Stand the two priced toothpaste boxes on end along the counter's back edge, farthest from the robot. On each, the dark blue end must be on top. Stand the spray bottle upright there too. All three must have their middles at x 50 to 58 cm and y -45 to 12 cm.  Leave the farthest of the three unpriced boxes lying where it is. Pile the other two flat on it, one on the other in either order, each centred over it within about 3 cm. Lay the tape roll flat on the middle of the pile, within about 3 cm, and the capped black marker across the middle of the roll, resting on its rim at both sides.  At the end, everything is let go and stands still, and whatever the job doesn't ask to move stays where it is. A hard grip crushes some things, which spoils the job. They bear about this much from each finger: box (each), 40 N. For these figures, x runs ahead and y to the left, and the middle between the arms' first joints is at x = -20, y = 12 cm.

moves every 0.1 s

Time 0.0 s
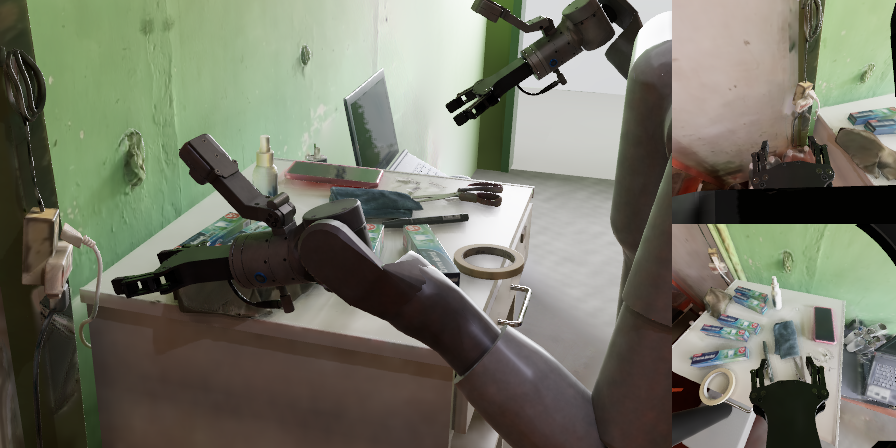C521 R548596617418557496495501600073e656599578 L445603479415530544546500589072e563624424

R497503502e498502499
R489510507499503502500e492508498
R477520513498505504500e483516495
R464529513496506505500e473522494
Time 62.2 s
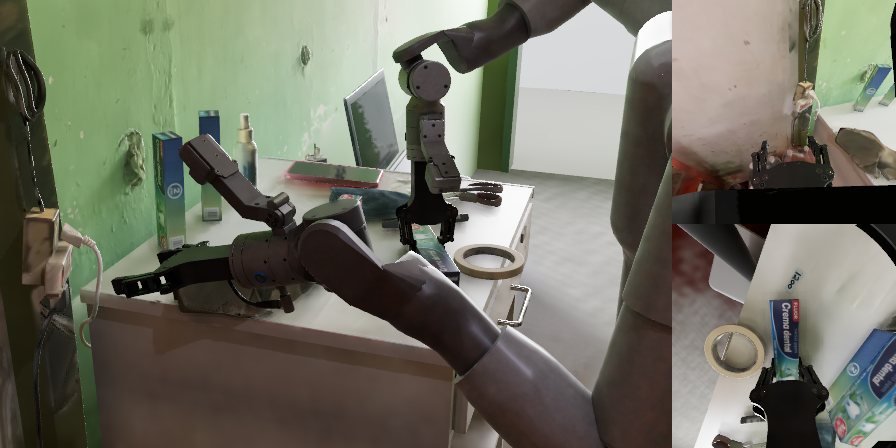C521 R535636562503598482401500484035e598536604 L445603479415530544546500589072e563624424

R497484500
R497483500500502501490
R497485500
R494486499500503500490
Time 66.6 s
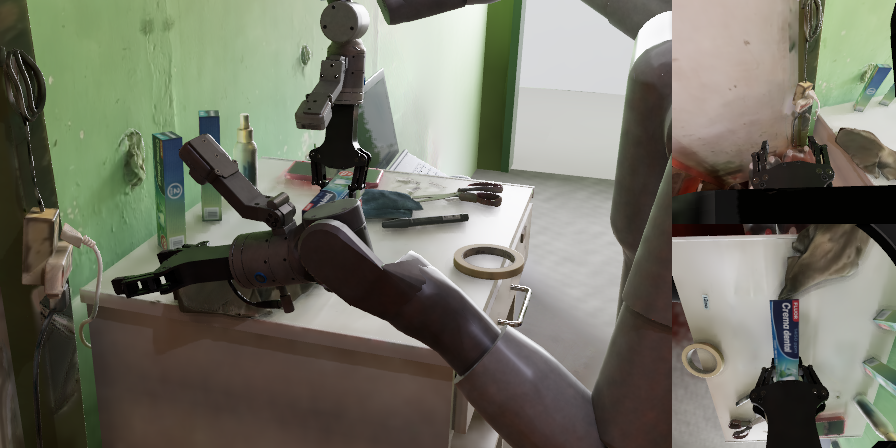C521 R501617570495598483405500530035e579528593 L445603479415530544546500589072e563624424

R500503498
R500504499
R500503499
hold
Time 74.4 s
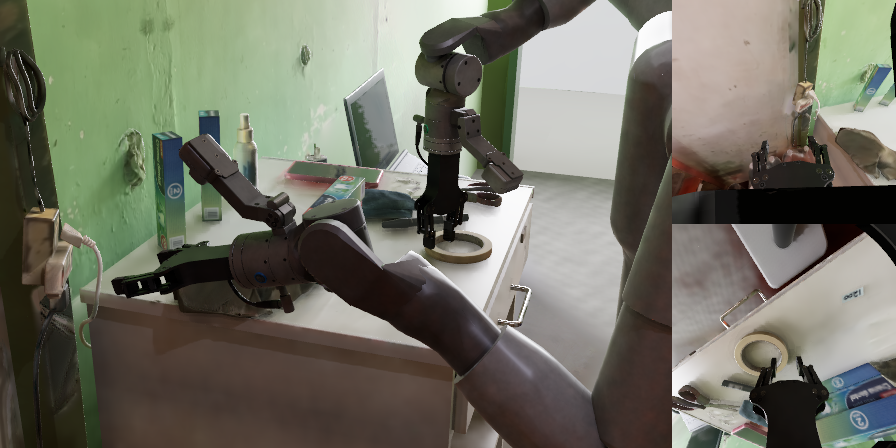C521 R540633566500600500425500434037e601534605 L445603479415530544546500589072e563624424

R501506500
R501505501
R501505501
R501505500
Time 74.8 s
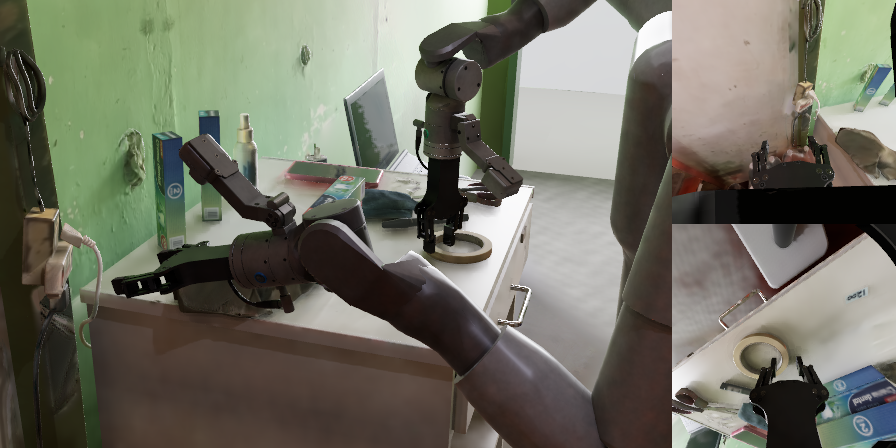C521 R540635567500600500425500434037e601534605 L445603479415530544546500589072e563624424

R501505500
R501505501
R501505501e500507502
R501505500e500508502
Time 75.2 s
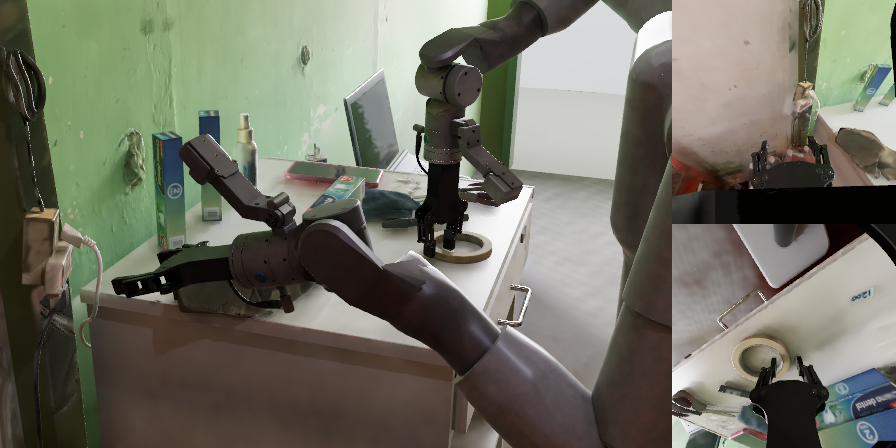C521 R540637567500600500425500434037e601535605 L445603479415530544546500589072e563624424

R501505500
R501505501
R500504501
R500502500
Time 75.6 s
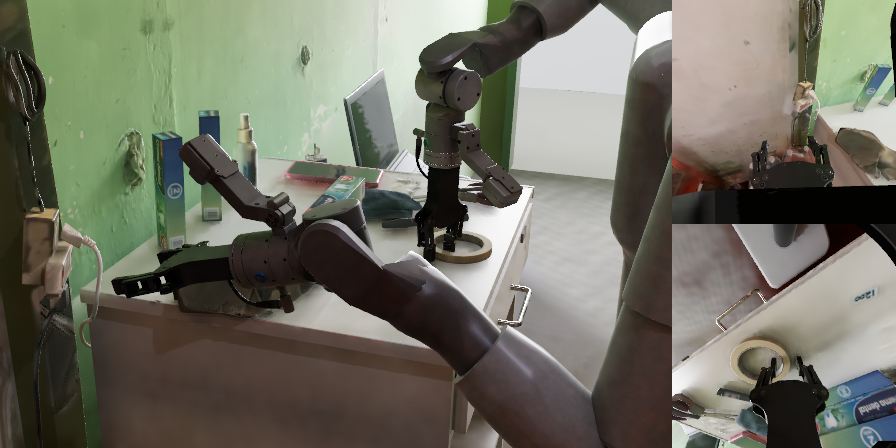C521 R540638567500600500425500434037e600537605 L445603479415530544546500589072e563624424

hold
hold
hold
R501501500500501499463
R500501500500501500463
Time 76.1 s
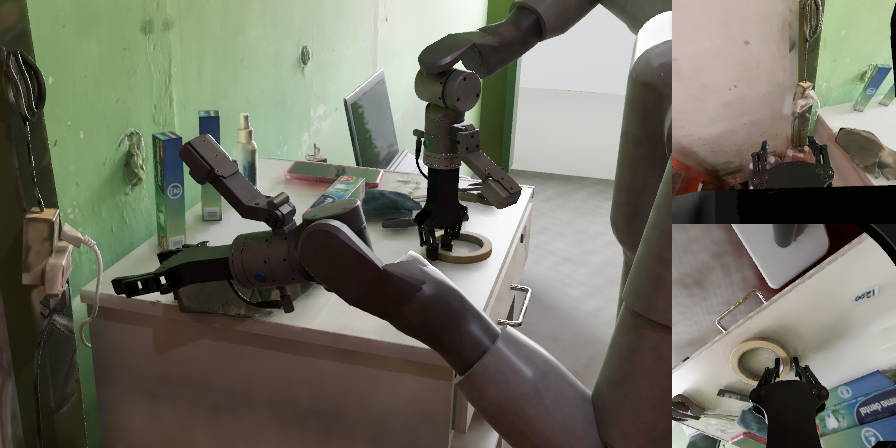C521 R540638567500600500425500434020e600537605 L445603479415530544546500589072e563624424

R500500500500500500476
R501500500500500500485
R500500500500500500485
R500500500500500500485
R500494500
R500488500
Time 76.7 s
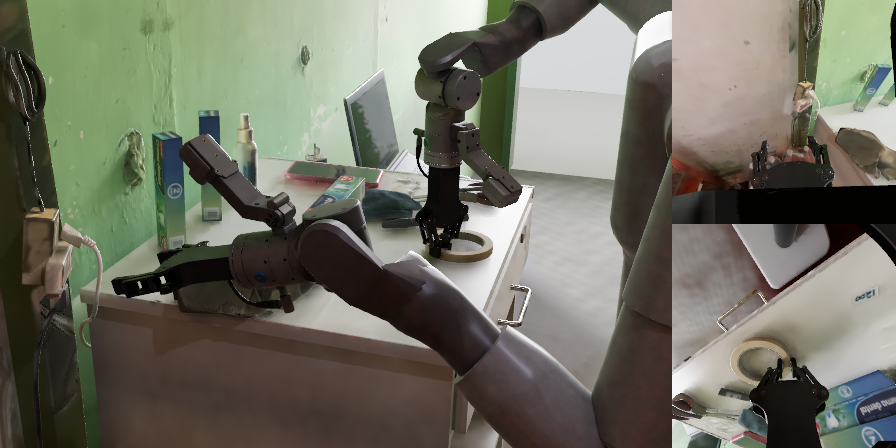C521 R540637567501600500425500434016e601536605 L445603479415530544546500589072e563624424

R498484499
R498484499
R498484500500499500490
R498484500
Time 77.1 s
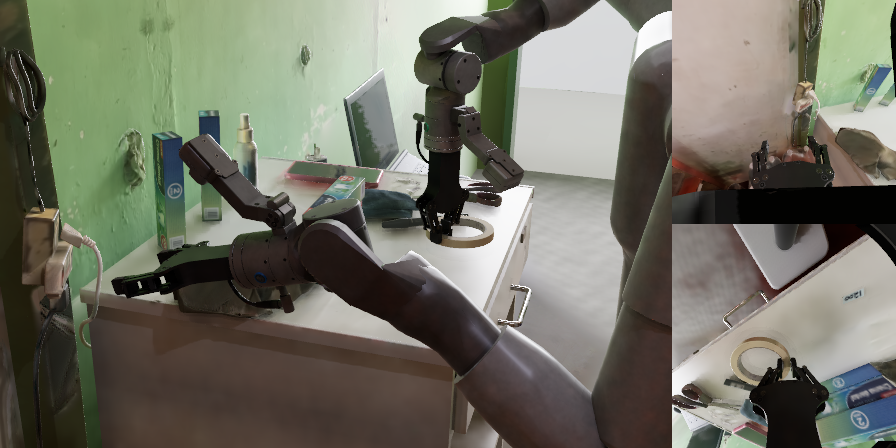C521 R540631567501600500425501434016e602535605 L445603479415530544546500589072e563624424

R497484500
R497484500
R498490500
R496490498500497501490
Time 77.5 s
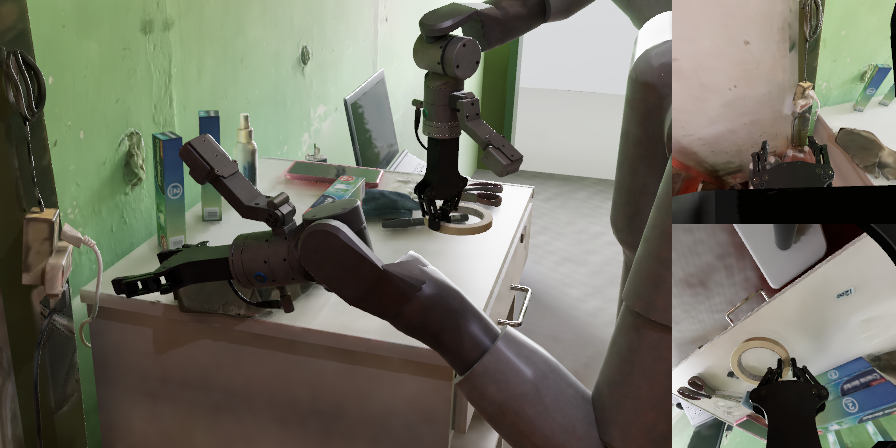C521 R539626567501600500426501433016e603533605 L445603479415530544546500589072e563624424

R495488497500496500490e497487495
R493486496500496501490e495484494
R492486498500496501490
R493486497500495500490
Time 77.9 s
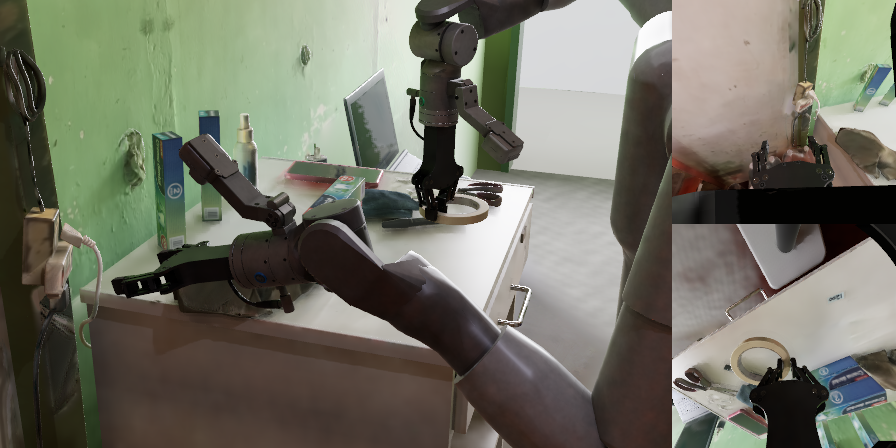C521 R537621565501600499430500429016e602529603 L445603479415530544546500589072e563624424

R494490499501497500490
R492492497501496501490
R490492495500494501490
R488491494500493500490e489486491
